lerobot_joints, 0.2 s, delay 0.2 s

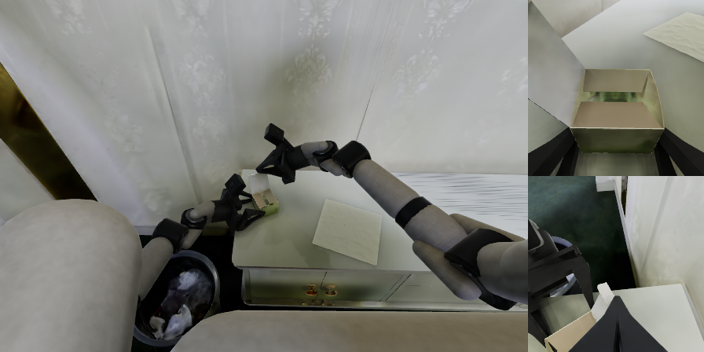R joints -20 16 -30 -87 0 17 -58, 568 70 550, 11 86 -50, 99 -13 0, 0. L joints 5 33 -15 -95 11 -4 -49, 515 80 460, 40 -85 -34, -90 -43 0, 57. Torso joints 322. Base. Camera 67 58 1044, 70 0 -72, 1 -100 0
{"right_j1.pos": -20.1, "right_j2.pos": 15.8, "right_j3.pos": -29.5, "right_j4.pos": -86.7, "right_j5.pos": 0.4, "right_j6.pos": 16.6, "right_j7.pos": -57.5, "right_grip.pos": 0, "left_j1.pos": 5.1, "left_j2.pos": 33.2, "left_j3.pos": -14.9, "left_j4.pos": -94.7, "left_j5.pos": 10.6, "left_j6.pos": -4.2, "left_j7.pos": -48.9, "left_grip.pos": 63, "t1.pos": 321.6, "forward.pos": 0.0, "left.pos": 0.0, "turn_left.pos": 0.0}

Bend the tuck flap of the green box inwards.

{"right_j1.pos": -19.6, "right_j2.pos": 15.5, "right_j3.pos": -29.5, "right_j4.pos": -85.8, "right_j5.pos": 0.0, "right_j6.pos": 15.6, "right_j7.pos": -57.5, "right_grip.pos": 0, "left_j1.pos": 5.1, "left_j2.pos": 33.2, "left_j3.pos": -14.9, "left_j4.pos": -94.7, "left_j5.pos": 10.6, "left_j6.pos": -4.2, "left_j7.pos": -48.9, "left_grip.pos": 61, "t1.pos": 321.6, "forward.pos": 0.0, "left.pos": 0.0, "turn_left.pos": 0.0}
